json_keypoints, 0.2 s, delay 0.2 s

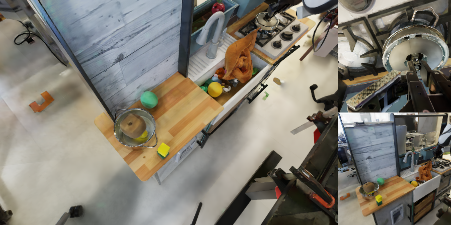R 750 -386 99, 39 -11 -92, 28 96 0, 15. Camera 508 423 616, 33 -30 -90, -67 -74 0
{"arm": {"points": [703.5, -372.8, 208.4, 744.7, -403.4, 98.5, 754.7, -369.6, 98.5]}}

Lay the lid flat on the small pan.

{"arm": {"points": [701.8, -370.6, 198.5, 745.2, -394.0, 88.6, 750.9, -374.6, 88.6]}}
